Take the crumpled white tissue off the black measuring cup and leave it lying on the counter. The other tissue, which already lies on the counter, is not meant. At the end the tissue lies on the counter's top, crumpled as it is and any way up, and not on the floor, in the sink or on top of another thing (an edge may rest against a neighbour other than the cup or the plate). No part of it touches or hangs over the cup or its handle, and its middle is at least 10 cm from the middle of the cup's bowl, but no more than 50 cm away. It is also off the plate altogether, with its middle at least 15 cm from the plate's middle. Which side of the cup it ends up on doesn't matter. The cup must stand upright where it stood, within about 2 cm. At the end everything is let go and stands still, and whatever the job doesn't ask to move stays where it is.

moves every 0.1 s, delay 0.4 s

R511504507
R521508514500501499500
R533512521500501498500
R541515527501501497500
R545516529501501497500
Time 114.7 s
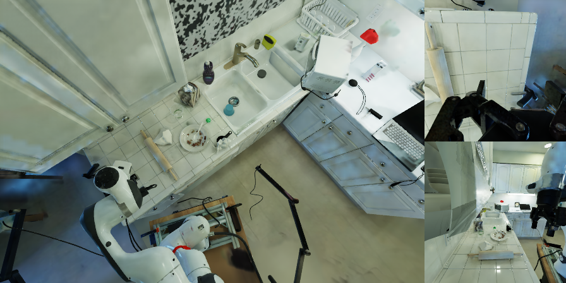C572 R393728264473596497423477440083e487669172

R534512522501501497500
R534512521
R535512523501500497500
R540514526501501496500
R533512522501501497500
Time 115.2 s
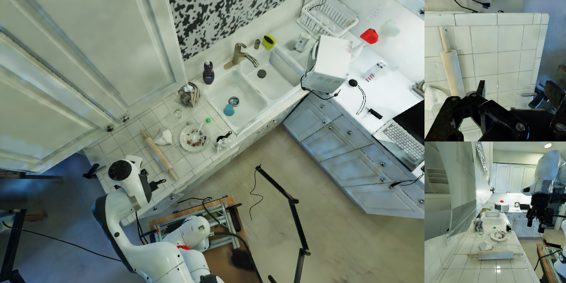C572 R404732271475597497421478442083e487669172

R534512523
R536513525501500497500
R541515528501500497500
R533512523501500497500
R534513524501500497494
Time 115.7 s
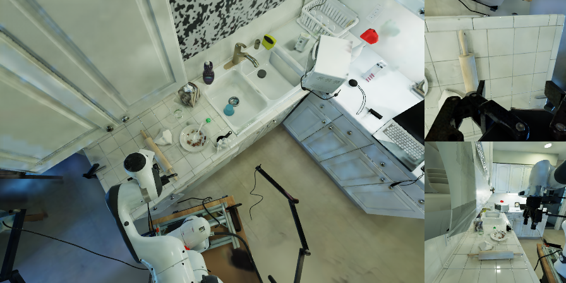C572 R415736278478597497419480444083e485669173

R535513525502500497494
R540514528502501497500
R534511523
R535512523501501497500
R536513525501500497500
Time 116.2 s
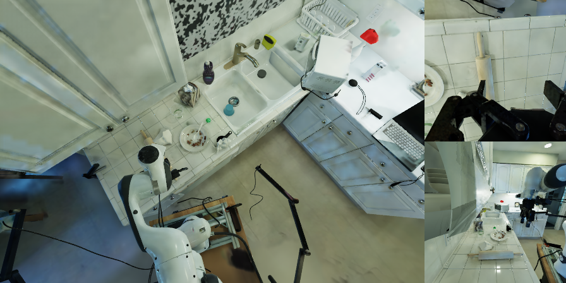C572 R427741286480598497418482445079e483667176

R541514528501500496500
R534510524501500497500
R535510525500500497494
R536509527500500496494
R541510530501500496500
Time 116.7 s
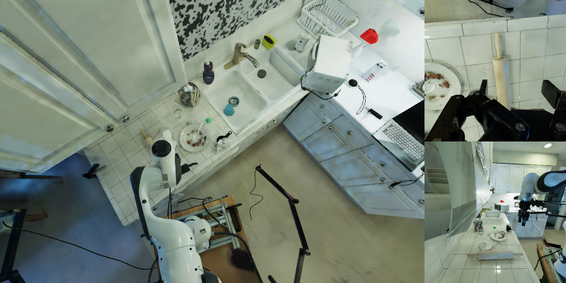C572 R437745293483598499417484447077e482665179

R534508526501500497500
R536509527500500497500
R538510528500500496500
R543511531500501496500
R535509526500500496500
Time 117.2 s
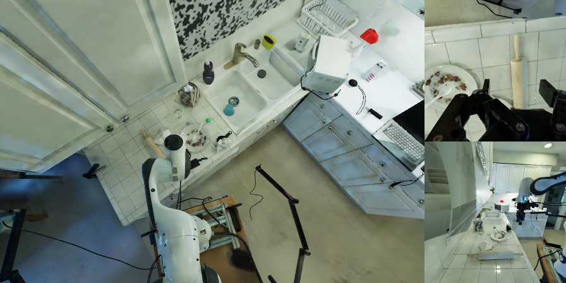C572 R450750301486599499415487449071e479663185

R537510526500500496495
R538510528501500496495
R543511530501500496500
R536508525500500496500
R537510526500500496500
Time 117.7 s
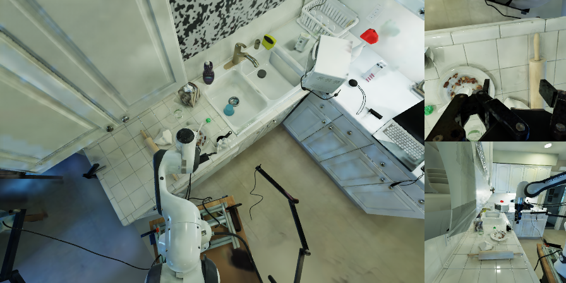C572 R462755309488599499414489451070e477661193

R538512528500500496500
R543514530500500496500
R537512525500500496500
R537514526500500496494
R537515527500500496494
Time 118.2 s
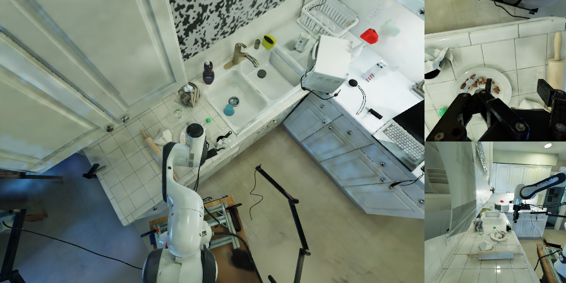C572 R473759317491600500412492452066e476660202

R540517529500500496500
R534514524500500497500
R534517525500501497500
R533520526
R535523529501501498500
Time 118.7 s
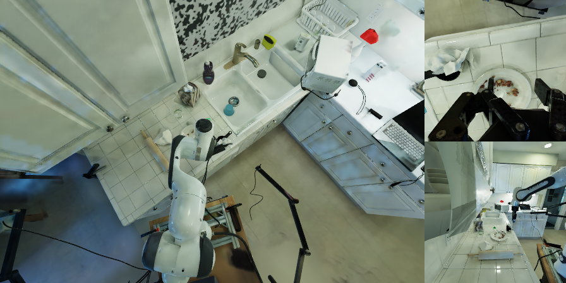C572 R485765325494600500411495454060e474660212

R529519524
R530522524
R528522524500500499500
R528522523
R526520522
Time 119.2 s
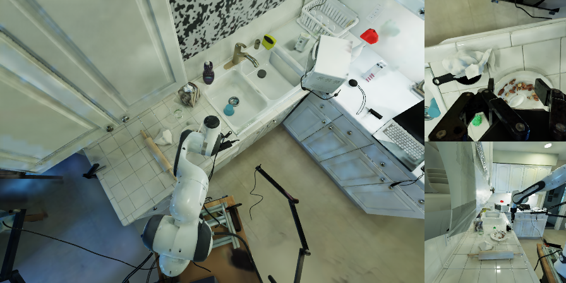C572 R495771331498600500411498455060e472661222

R520515518
R516512516
R514509514
R512508512
R512507511
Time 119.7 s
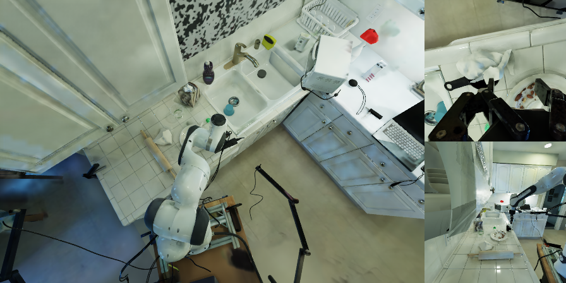C572 R505780337500600499410499456060e471664235

R511507510
R510506510
R510506510
R509505510
R508503509
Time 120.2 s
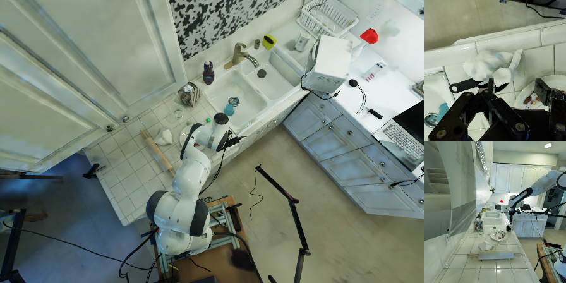C572 R508785340500600499410499456060e470666240

R506501508
R504500507
R503499506
R503499506
R503499504
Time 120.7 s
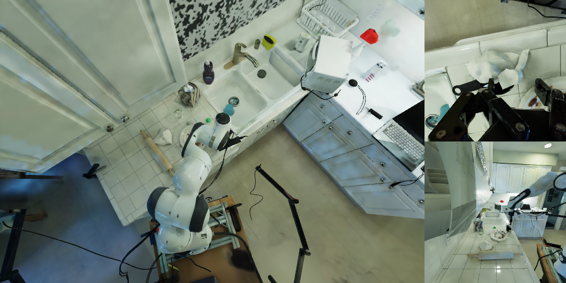C572 R511787341500600498410500456060e470668243

R502499503
hold
hold
hold
hold
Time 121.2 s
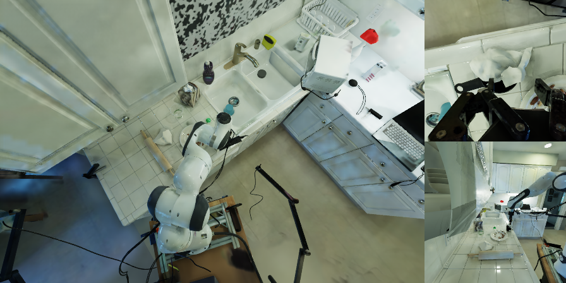C572 R511787343500600500410499456060e470668244

hold
R499508500
R499516500
R499523500
R499527499
R499525498
R499521497
R499512497500501499460
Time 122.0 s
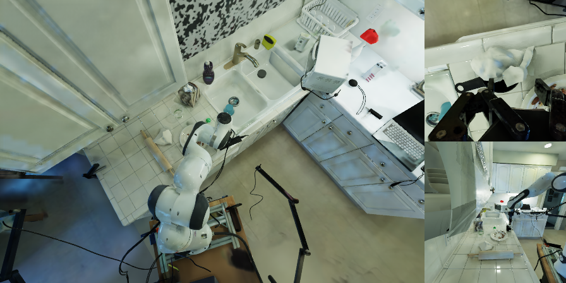C572 R511788343499600500410499456060e470669246

R499506496501501500460
R499501496501501500460
R498500496501501500460
R498499495500500500462
R498500495500500500470
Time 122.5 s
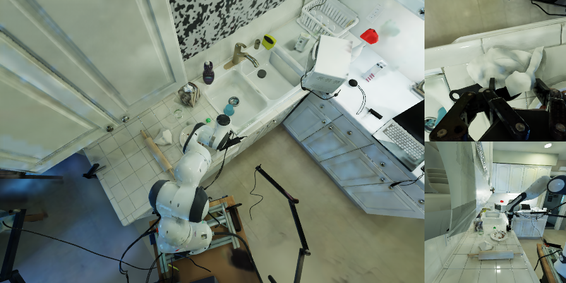C572 R512796344500600499410500456052e469672250

R498499495500500500470
R498499496500500500470
R498498497
R499497497
R499496498
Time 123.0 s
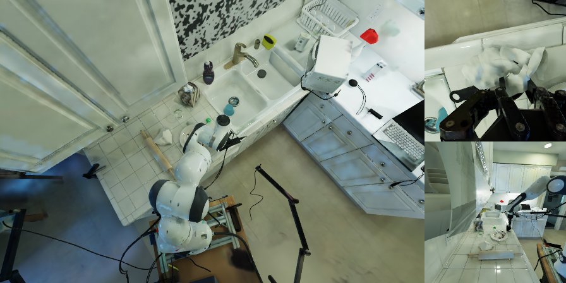C572 R512797344500600499410500456030e469672250

R500497499
R500491499
R501486499
R501476499
R501468498
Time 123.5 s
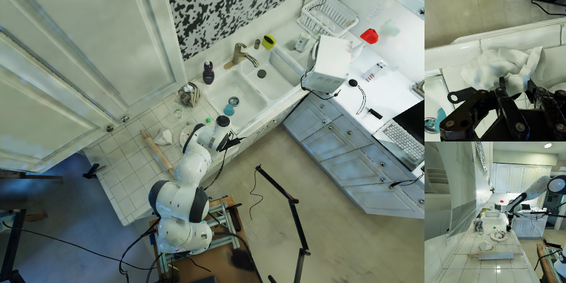C572 R511797343500600500410500456030e469671249

R498459496
R497453495
R494454494
R492458494
R493472495
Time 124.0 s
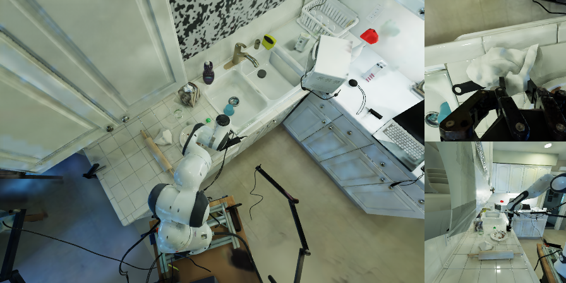C572 R511790344500600502411501455030e470669246

R496485497497502500490
R499495498497502499490
R501501498497501499490
R502502499497501499490
R501502499497501499490
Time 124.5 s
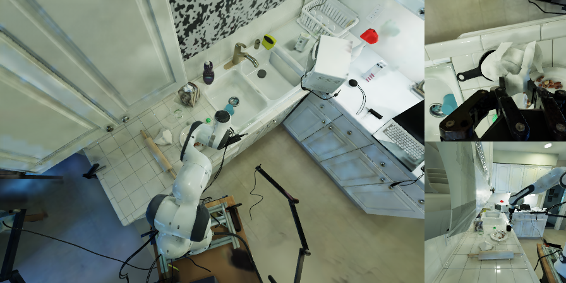C572 R508776342499600503411501455030e471665237

R502502500497501499490
R502502501
R503501503
R503501504
R503500503
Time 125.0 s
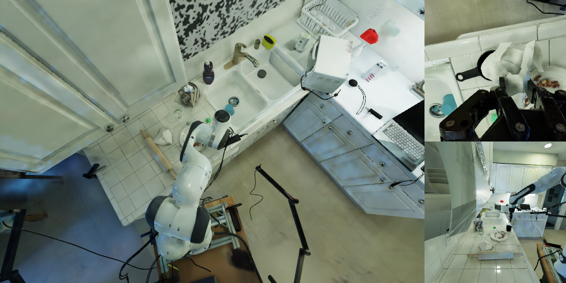C572 R508775341499600502410500456030e471664236

R502500502
hold
hold
hold
hold
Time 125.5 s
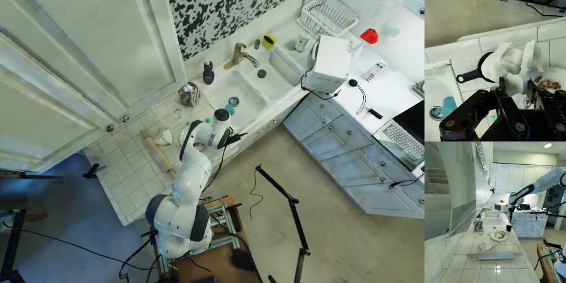C572 R508775342500600500410500456030e471665237

R489499495
R480499491
R466499485
R456498478
R453497475
R451495473
R451494472503500501490
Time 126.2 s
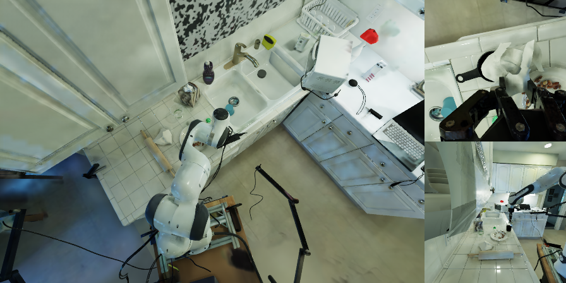C572 R507775342501600499410500456030e470665237

R450495471503500501490
R462496477504500501490
R462497478504500502490
R461497478504500501490
R456497476504500501490
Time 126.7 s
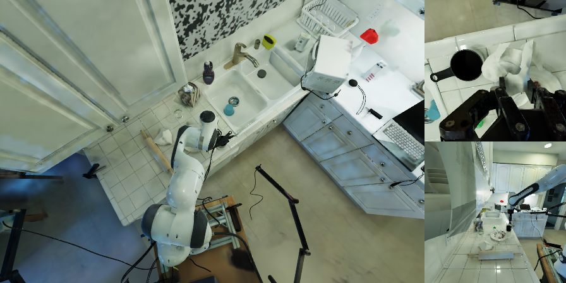C572 R492775336501600497410500456030e469662230

R464498480504499501490
R462498480504499501490
R462499478504500501490
R457499477504500501490
R466499481504500501490
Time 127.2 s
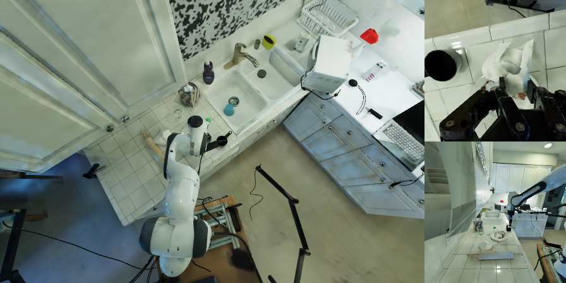C572 R478774329501600496410499457030e470661222

R465504480504499501490
R465510480504500501490
R460516478504500501490
R469513482504500500490
R472520484504499501490
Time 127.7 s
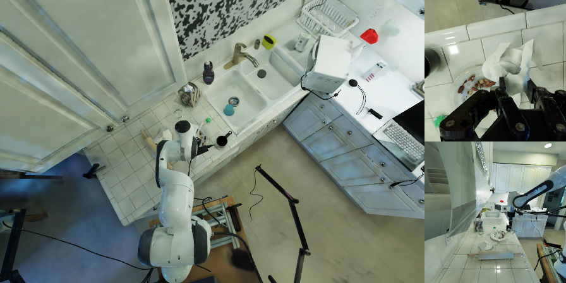C572 R466774324501600496410499456030e470660217

R477527486504500501490
R478534486503500501490
R481542488
R484548491
R488541495
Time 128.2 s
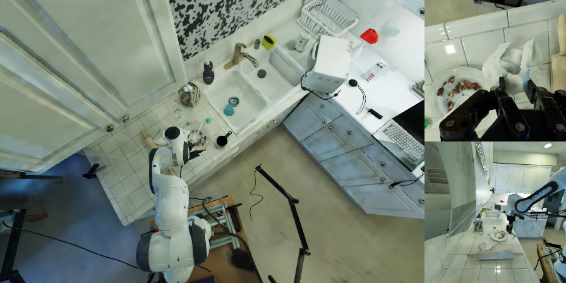C572 R454780318501600497410500456030e469659215

R491539497
R493537499502501502490
R493532499502501502490
R494528499502500502490
R494519499502500503530
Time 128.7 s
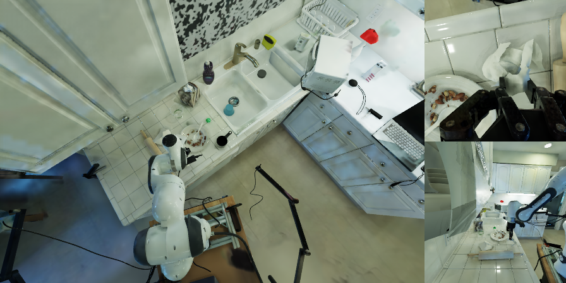C572 R449793314502600498411501455030e466660220

R494511499502500503530
R494505498502500503530
R494501498502499503523
R494500499502499503514
R494500499502499503506
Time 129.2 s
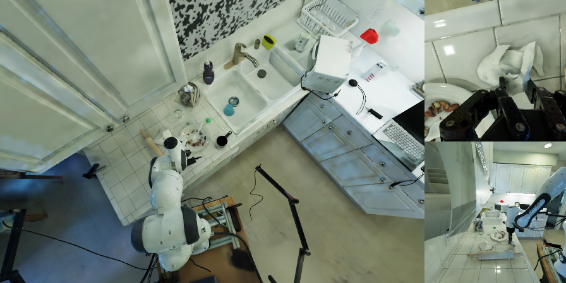C572 R449803314503600498410502457033e463662227

R496501498502499503500
R498501497
R501500497
R502499498
R502497499
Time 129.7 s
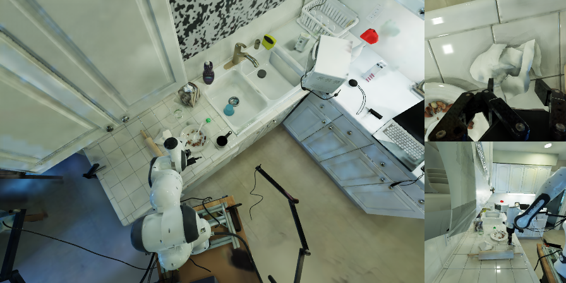C572 R448804315501600499410501457060e462662228

R501497499
R500497499
R500489499
R500481499
R501466498
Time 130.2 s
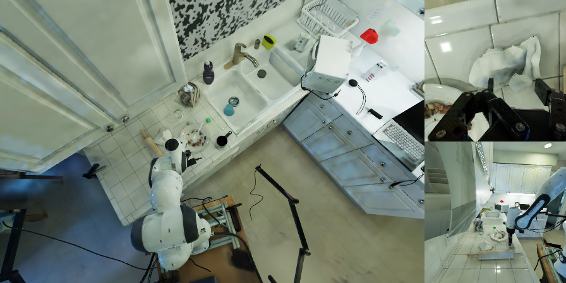C572 R448805314500600500410500456060e463662228

R503454496
R506443494
R509437493
R511441492499501497500
R512447491499501496500
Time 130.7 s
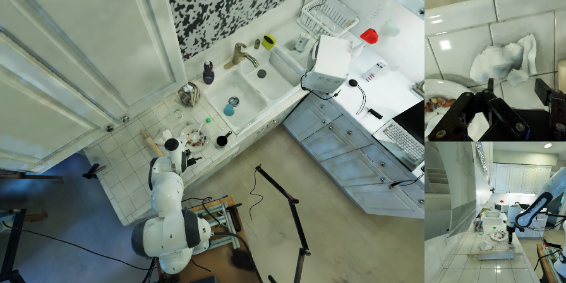C572 R447800314498600501410499456060e465661223

R510465494499502496500
R508481496499502496500
R507493499498502496500
R506500500498502496500
R506502500497502495500
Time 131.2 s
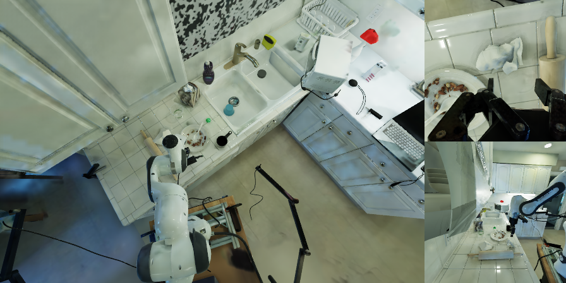C572 R448780312496600501411497454060e471659208

R506502501498502495500
R505502502498502496500
R502501504499502498500
R501501504
R500500504
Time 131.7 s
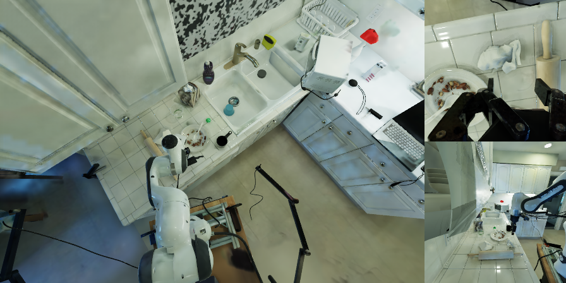C572 R449776311497600502411498454060e473659204

R500500503
hold
hold
hold
hold
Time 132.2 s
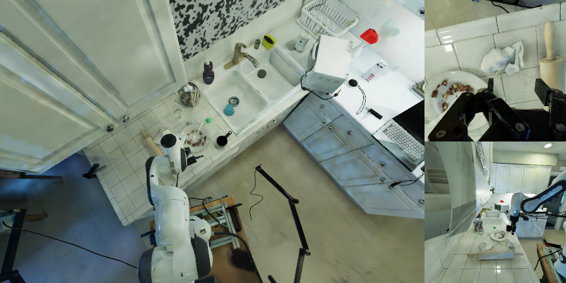C572 R450776311500600500410500456060e472659205

hold
hold
hold
hold
hold
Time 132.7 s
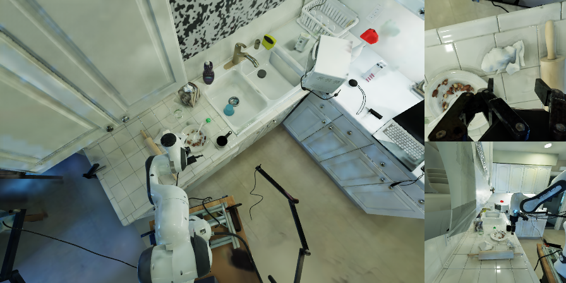C572 R450777312500600500410500456060e472659206

hold
hold
hold
hold
hold
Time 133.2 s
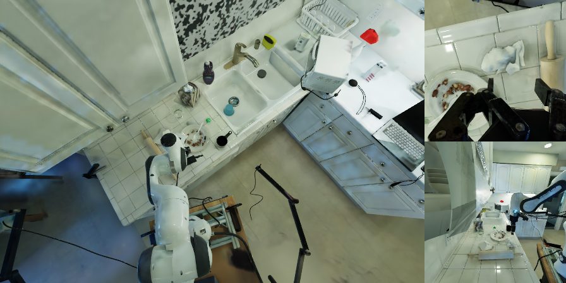C572 R450777312500600500410500456060e472659206

hold
hold
hold
hold
hold
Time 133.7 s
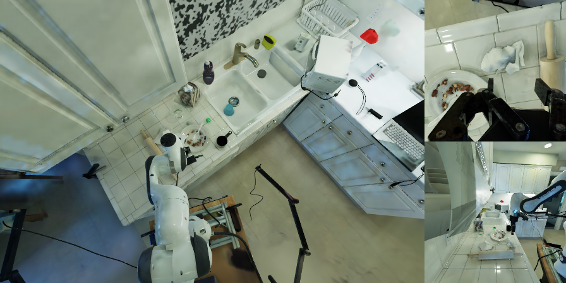C572 R450777312500600500410500456060e472659206

hold
hold
R500501498
R500501498
done
